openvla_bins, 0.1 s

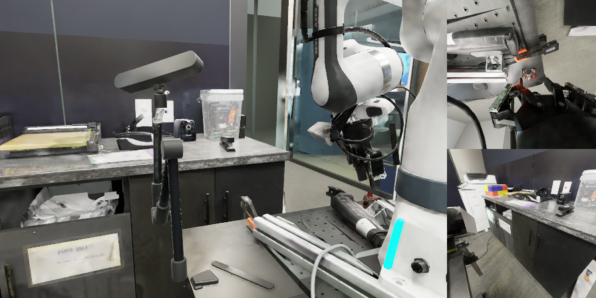R 370 83 723, 31 93 20, -1 -21 98, 62. Camera 246, 0 -98 -20

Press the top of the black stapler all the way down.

124 115 127 128 128 128 179
